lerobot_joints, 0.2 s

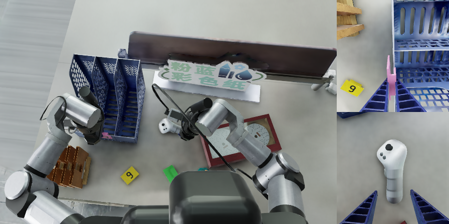R joints -48 -24 39 -86 -49 78 -110, 412 -8 68, 15 40 -90, 93 -37 -1, 55. L joints -39 60 -28 -94 68 93 -23, 378 310 123, 0 0 -100, 99 -13 0, 12. Camera 71 49 1255, 33 0 -94, -2 -100 0
{"right_j1.pos": -47.6, "right_j2.pos": -23.7, "right_j3.pos": 38.5, "right_j4.pos": -85.5, "right_j5.pos": -48.8, "right_j6.pos": 77.6, "right_j7.pos": -110.3, "right_grip.pos": 53, "left_j1.pos": -39.3, "left_j2.pos": 60.3, "left_j3.pos": -28.1, "left_j4.pos": -93.8, "left_j5.pos": 68.3, "left_j6.pos": 92.8, "left_j7.pos": -23.5, "left_grip.pos": 12}

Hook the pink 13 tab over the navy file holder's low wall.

{"right_j1.pos": -47.6, "right_j2.pos": -23.7, "right_j3.pos": 38.5, "right_j4.pos": -85.5, "right_j5.pos": -48.8, "right_j6.pos": 77.6, "right_j7.pos": -110.3, "right_grip.pos": 54, "left_j1.pos": -40.6, "left_j2.pos": 57.6, "left_j3.pos": -29.9, "left_j4.pos": -98.4, "left_j5.pos": 66.7, "left_j6.pos": 94.6, "left_j7.pos": -29.3, "left_grip.pos": 5}
